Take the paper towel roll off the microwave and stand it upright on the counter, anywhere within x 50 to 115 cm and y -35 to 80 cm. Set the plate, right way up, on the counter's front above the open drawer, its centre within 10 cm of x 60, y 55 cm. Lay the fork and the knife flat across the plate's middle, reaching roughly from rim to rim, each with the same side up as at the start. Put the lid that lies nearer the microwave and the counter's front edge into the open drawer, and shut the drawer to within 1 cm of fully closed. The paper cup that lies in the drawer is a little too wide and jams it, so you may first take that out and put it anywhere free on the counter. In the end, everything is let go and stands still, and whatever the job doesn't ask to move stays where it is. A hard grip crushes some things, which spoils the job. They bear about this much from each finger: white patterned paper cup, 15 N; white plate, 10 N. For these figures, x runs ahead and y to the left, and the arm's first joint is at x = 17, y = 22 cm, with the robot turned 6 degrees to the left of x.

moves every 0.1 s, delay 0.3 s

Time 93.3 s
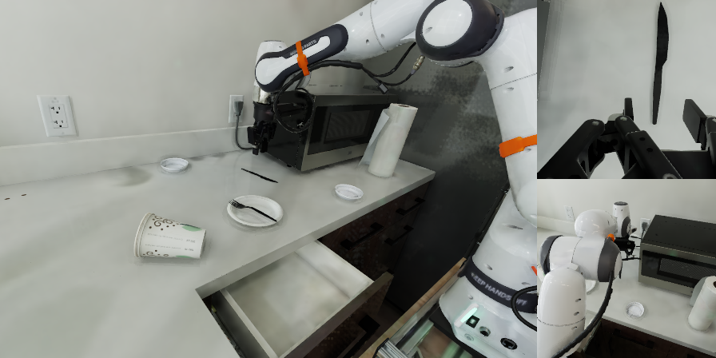C526 R501579471500600503442502418051e587481393

R497499498
R498500498
hold
hold
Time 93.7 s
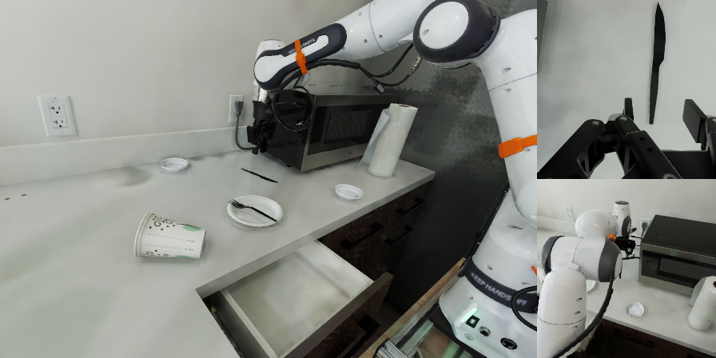C526 R500579471499600500444500417051e586482393

hold
hold
hold
hold
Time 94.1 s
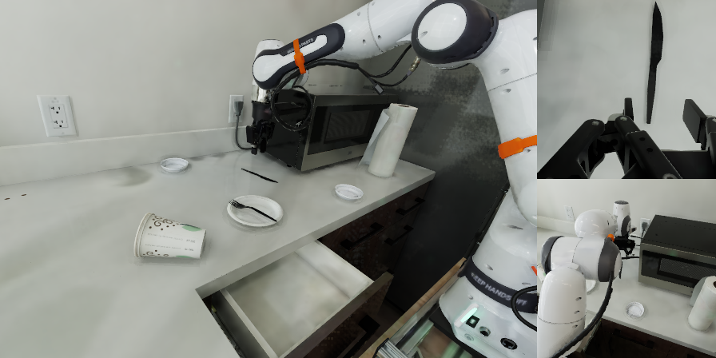C526 R499579470500600500444500417051e585482393

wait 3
R501514497500501500482
R501528494500502500482
R502538492500502500485
R500534494500502501495
R500531495
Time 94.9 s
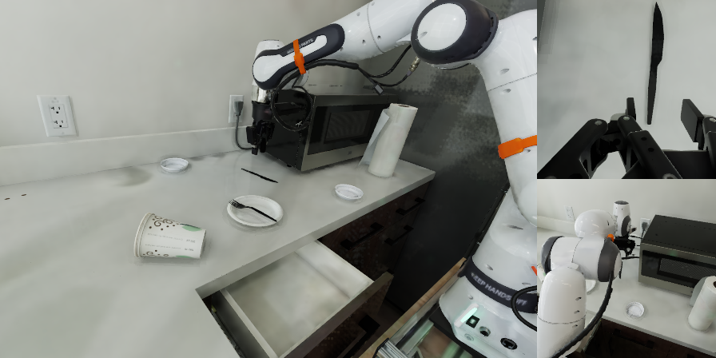C526 R500580470500600499444500417042e585482393

R499526496501503501500
R499523496502503501500
R499520496502503501500
R499518496502503501500
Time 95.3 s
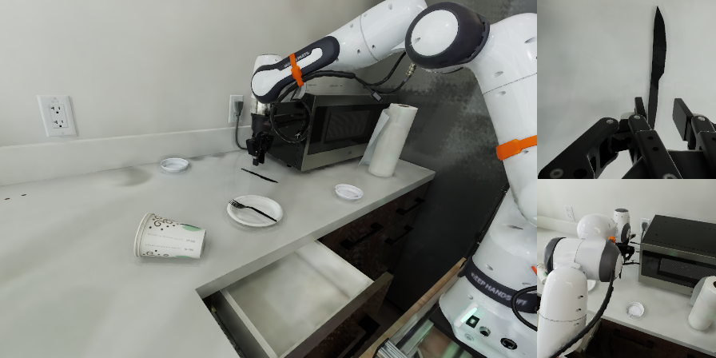C526 R500590469501600498444499417032e584485394

R499513498502503501500
R499511499502503501500
R499510500502503501500
R499511500502503501500
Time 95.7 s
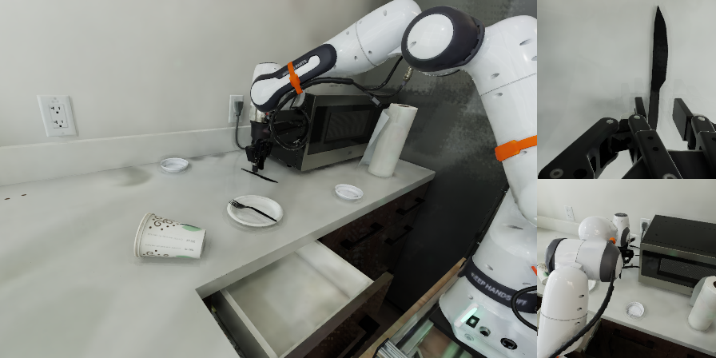C526 R500595468501600498444499417032e583486395

R499513499502502501500
R499512499502502502500
R499509499502502502500
R500506499502502501500
